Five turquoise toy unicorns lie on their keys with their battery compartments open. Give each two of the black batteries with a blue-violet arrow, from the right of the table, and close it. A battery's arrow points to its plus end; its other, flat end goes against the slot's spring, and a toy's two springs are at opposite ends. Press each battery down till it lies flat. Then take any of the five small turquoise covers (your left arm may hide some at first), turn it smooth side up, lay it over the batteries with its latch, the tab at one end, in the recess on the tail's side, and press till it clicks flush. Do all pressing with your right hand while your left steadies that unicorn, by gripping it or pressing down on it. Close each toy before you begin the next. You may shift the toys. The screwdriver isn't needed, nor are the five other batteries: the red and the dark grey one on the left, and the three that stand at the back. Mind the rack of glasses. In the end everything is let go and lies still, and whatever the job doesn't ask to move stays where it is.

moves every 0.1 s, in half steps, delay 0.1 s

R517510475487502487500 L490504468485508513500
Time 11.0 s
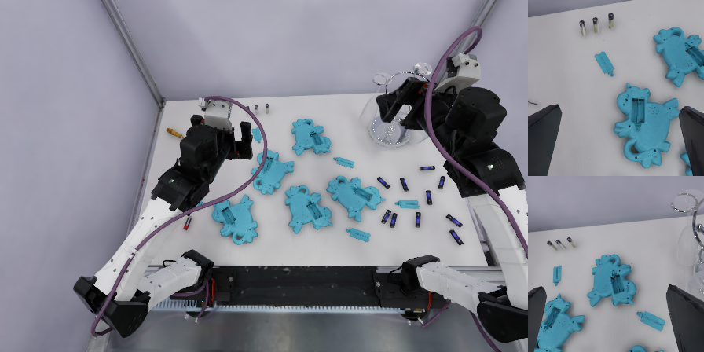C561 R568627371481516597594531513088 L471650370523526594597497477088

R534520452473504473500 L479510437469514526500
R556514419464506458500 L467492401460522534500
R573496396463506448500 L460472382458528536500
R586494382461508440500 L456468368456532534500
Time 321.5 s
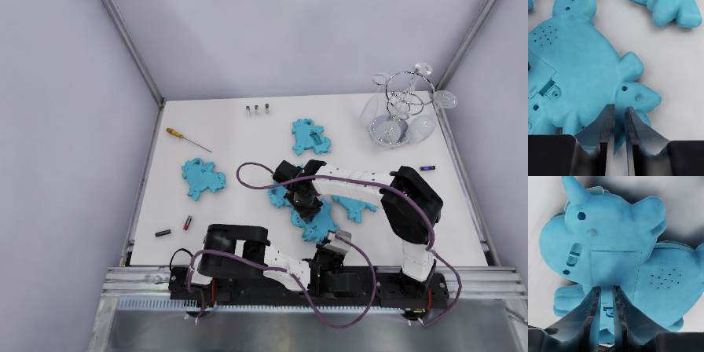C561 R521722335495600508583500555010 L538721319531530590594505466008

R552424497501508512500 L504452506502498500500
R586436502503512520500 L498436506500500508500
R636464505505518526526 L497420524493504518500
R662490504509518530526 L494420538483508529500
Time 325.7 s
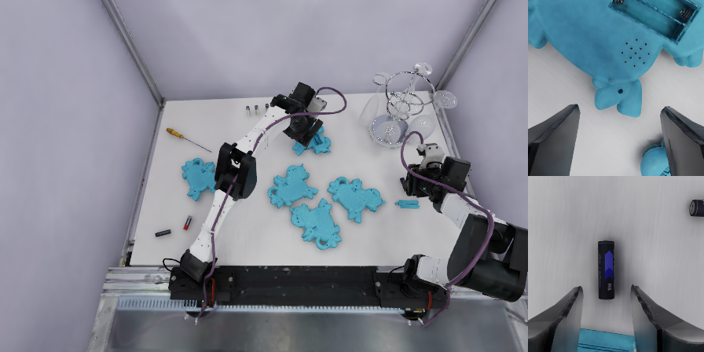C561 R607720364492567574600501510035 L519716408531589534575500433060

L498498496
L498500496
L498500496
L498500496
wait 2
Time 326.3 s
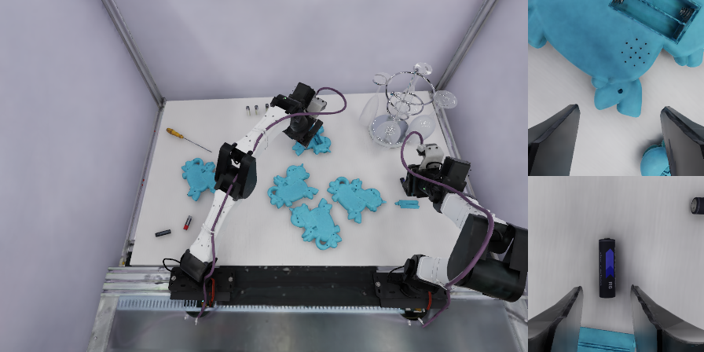C561 R607720364492567574600501510035 L519717408531589534575500433060

L500496498
L500494500
L500504502504496498500
L498516504506496498500
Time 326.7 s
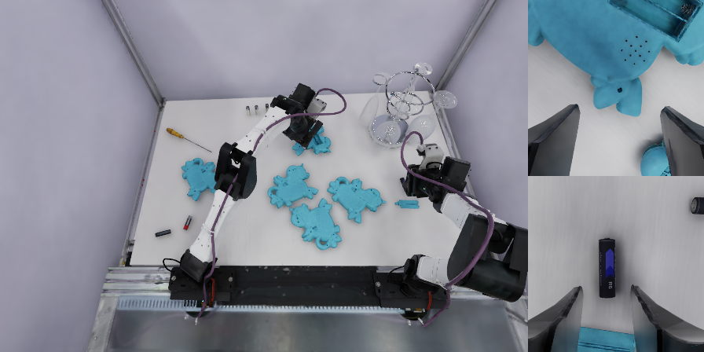C561 R607720364492567574600501510035 L519717408530589533575500433060

L500526504506496498500
L507528514510496496500
L509528518510496496500
L509528516508496496500
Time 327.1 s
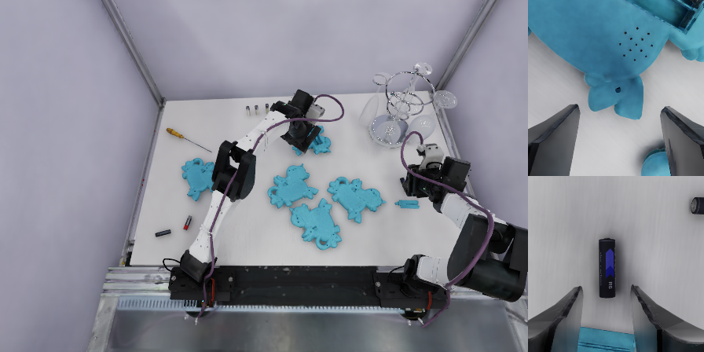C561 R607720364492567574600501510035 L518723406530590533575500433060

L509520518508496496500
L509518516508496496500
L507512514506496496500
L504506510506496498500
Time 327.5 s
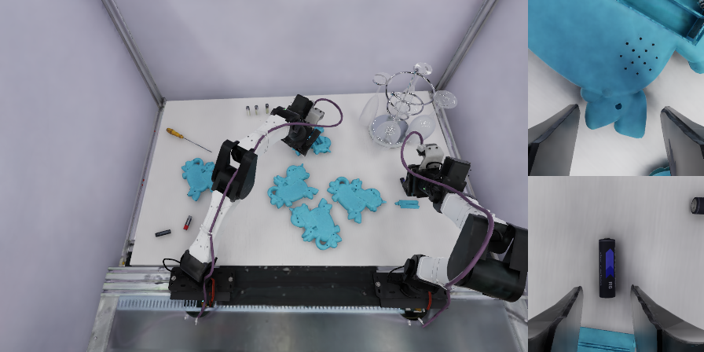C561 R607720364492567574600501510035 L518728407530589534575500434060

L505496512506496498500
L504496510
L504494508
L502494508
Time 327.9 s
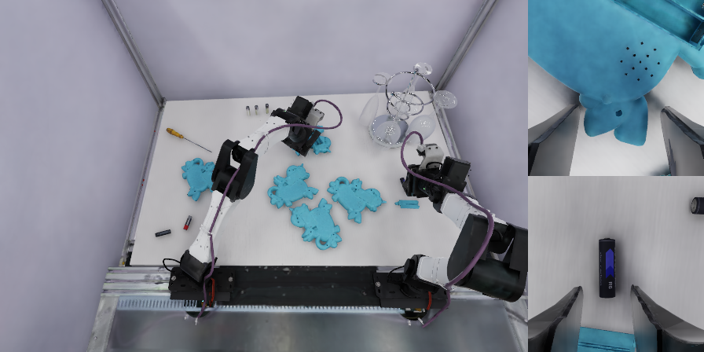C561 R607720364492567574600501510035 L519728407531588535575500434060

L502494506
L502496504
L502496502
hold
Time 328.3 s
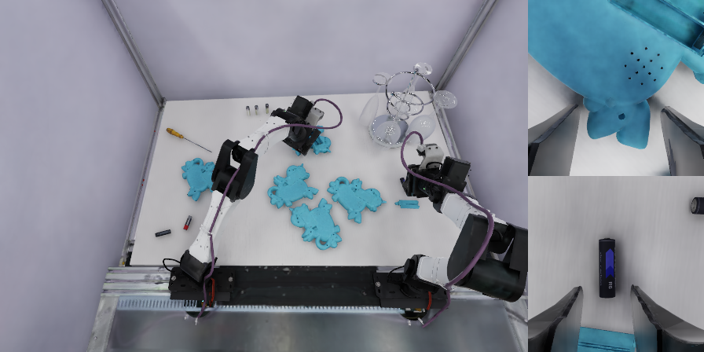C561 R607720364492567574600501510035 L519728408531588536576500435060

hold
hold
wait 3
L500498500500500500460
L500498500500500500460
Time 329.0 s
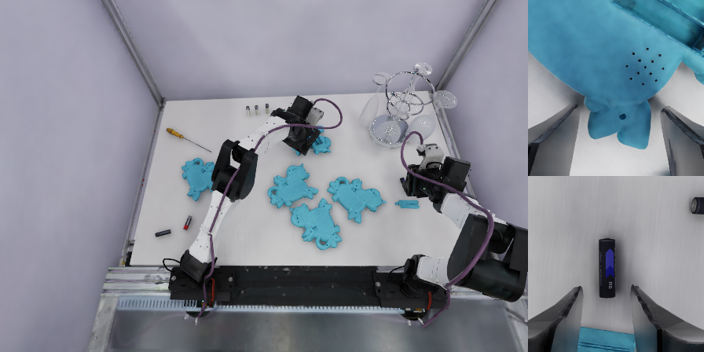C561 R607720364492567574600501510035 L519728408531588537576501435055

L500498500500500500460
L500498500500500500460
L500498500500502500460
L500498500500500500460
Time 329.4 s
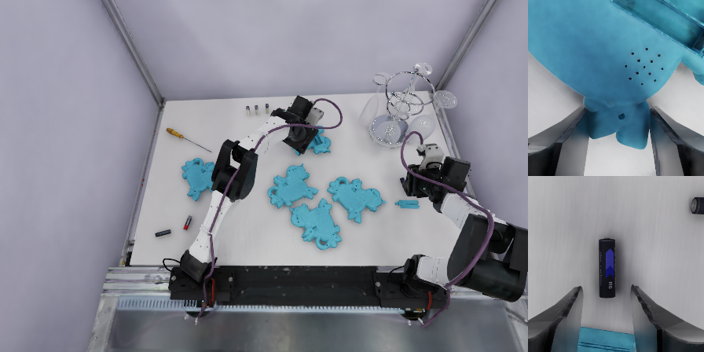C561 R607720364492567574600501510035 L519728408531588537576501435043

L496476492496500502490
L489454483490500504490
L495424478490496504490
L507402478494490504490
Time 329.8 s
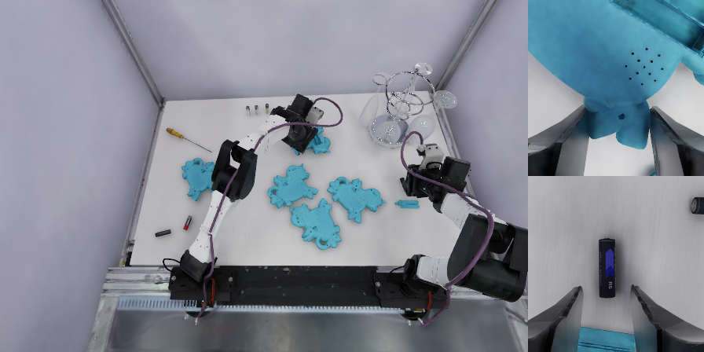C561 R607720364492567574600501510035 L518725407529589535576500435043

L542410460498486500490
L571432440498484500490
L596488421496490500490
L606526417494492500490
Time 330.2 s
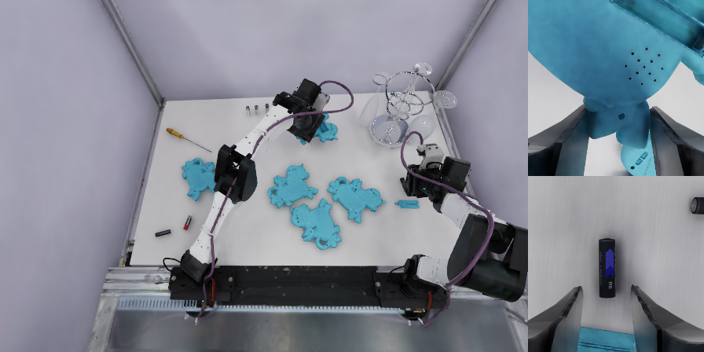C561 R607720364492567574600501510035 L525707404530587540580501440043

L571574438490494504490
L530598464490494508490
L502596490490494510490
L487572511496492508490
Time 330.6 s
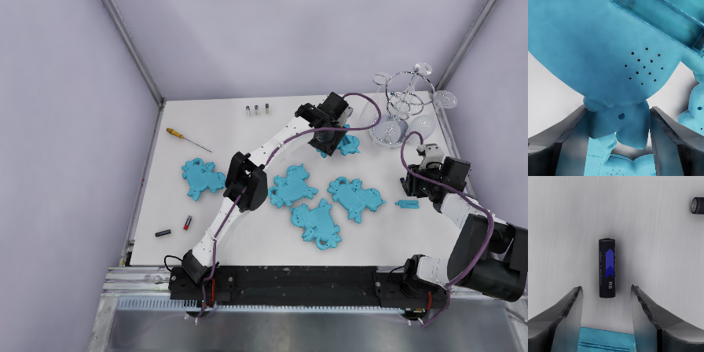C561 R607720364492567574600501510035 L538710391530588536578499438043

L497534520502494502490
L499530520502494500490
L497530516
L497530516
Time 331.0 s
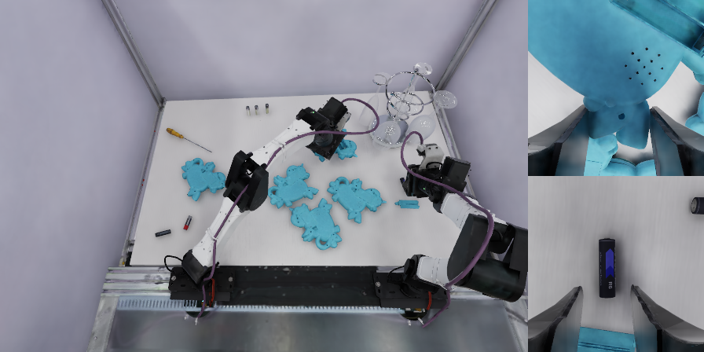C561 R607720364492567574600501510035 L537713391529589536579499439043

L495530514
L494532508
L496530504
L498522498
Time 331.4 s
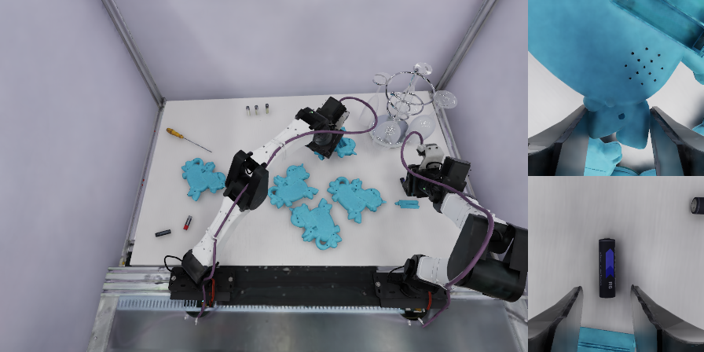C561 R607720364492567574600501510035 L537715394528588538581499441043

L500510496
L502498496
L502494498
L502492498
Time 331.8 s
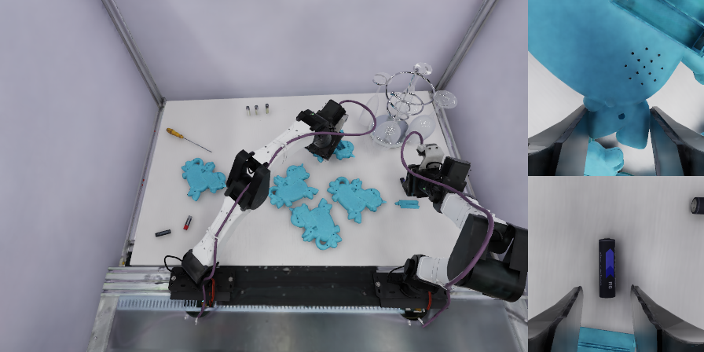C561 R607720364492567574600501510035 L536718393527589537581500441043

L502494498
L502494498
L502494498
L502494498
L502494498
L502494498
L502494498
L502494498
L502494498
L500494498
L500494500
L500516498
L500536498500500502490
L500550498
L502546502
L504536510506498498490
L506530510506498496490
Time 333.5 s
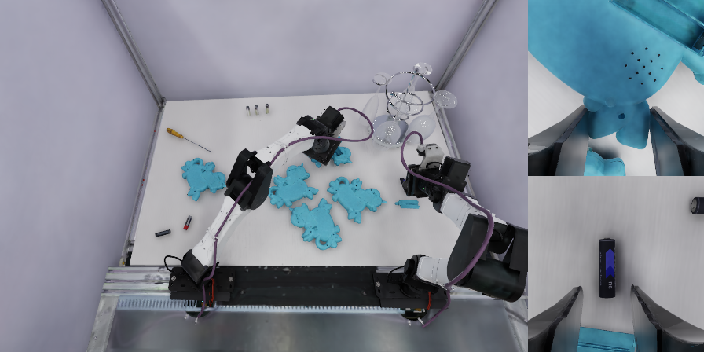C561 R607720364492567574600501510035 L535726392525591534581500441043

L507516512506498496490
L502510506
L498504502502498500515
L498500500502500500515
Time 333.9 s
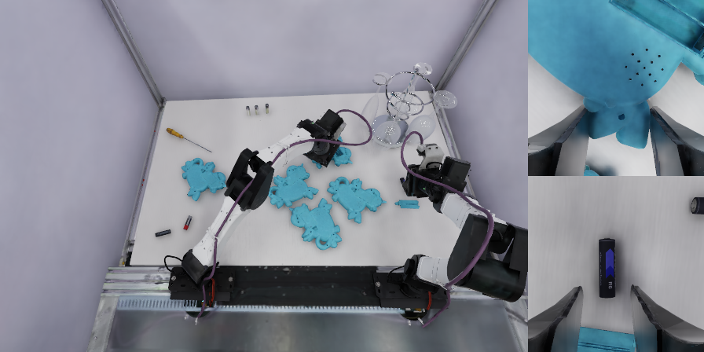C561 R607720364492567574600501510035 L536728393526589536581500441043

L496498500502500500515
L496496500
L494482498
L496468498
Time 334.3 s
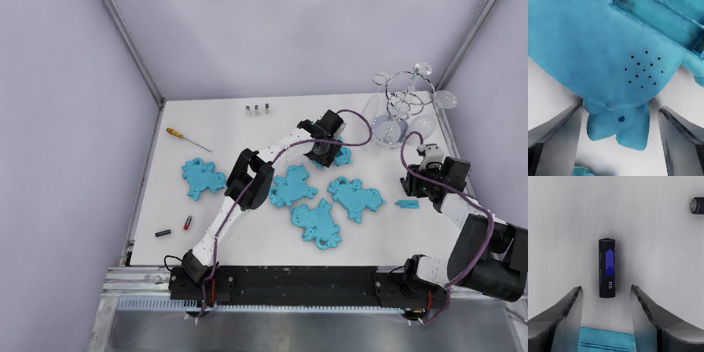C561 R607720364492567574600501510035 L536728393527589537581500441057

L496450498
L496434498
L496428500
L492434496
L504434506499494486500
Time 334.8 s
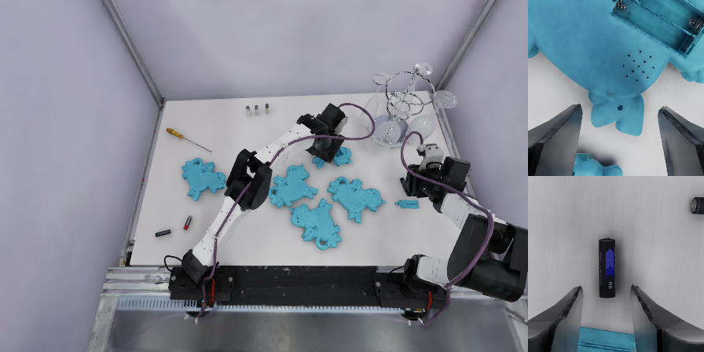C561 R607720364492567574600501510035 L538721395528588538581500441057

L521434515500492468500
L530432535499486442500
L539418554502484418500
L532418575503482404460
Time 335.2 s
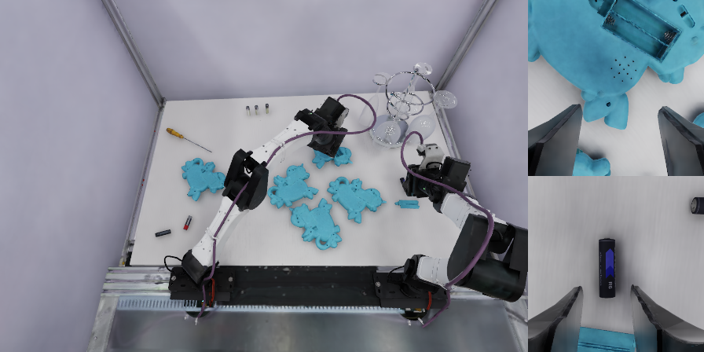C561 R607720364492567574600501510035 L540714396537584540583489445057

L532418589507484396460
L534438584507492402463
L536456572510500409490
L533478552508504426494
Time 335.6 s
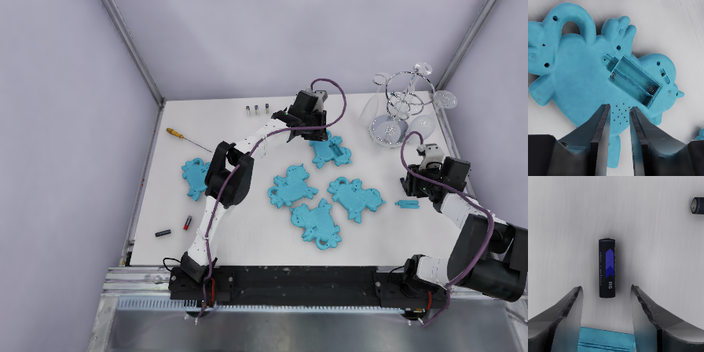C561 R607720364492567574600501510035 L540709408562563546578456455012

L526496537509508439500
L517524519504508460500
L506558508499506476500
L502566500495506488500
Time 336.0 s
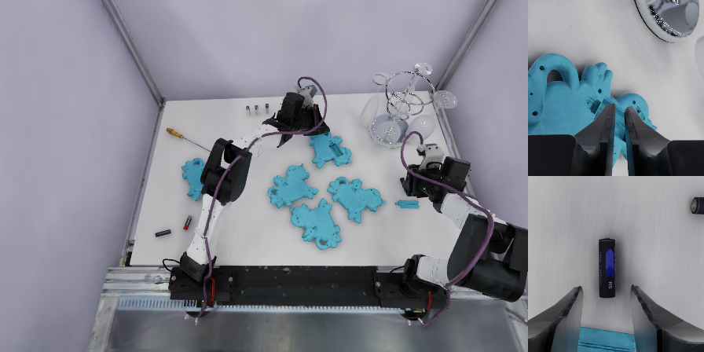C561 R607720364492567574600501510035 L543706414576542549564438454008

L500560496496506494500
L498540498496504496500
L496528500498504496500
L496530500
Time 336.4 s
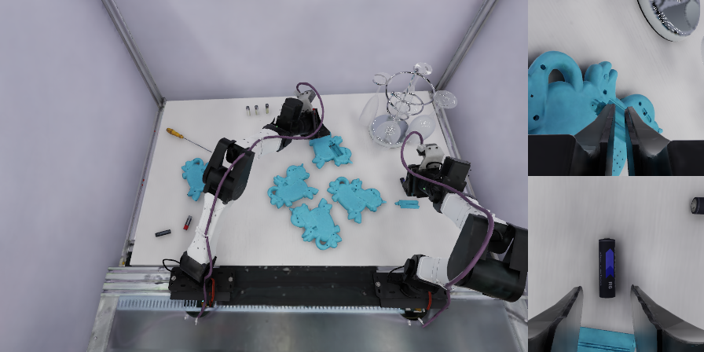C561 R607720364492567574600501510035 L543710414578540548561436454008

L494532498
L494534498
L494532496
L498518496
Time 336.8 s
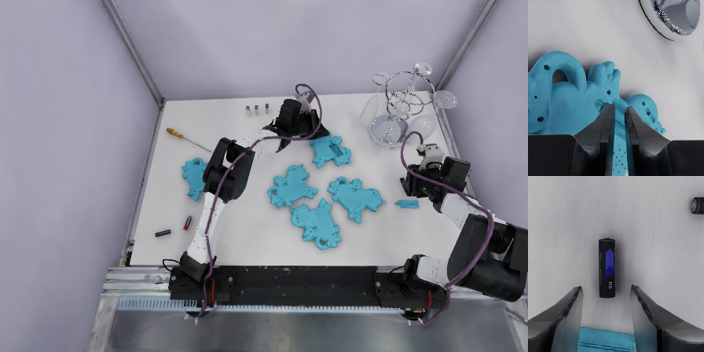C561 R607720364492567574600501510035 L543713414579539547560435454008

L502504498
L504492500
L502492502
L502492502
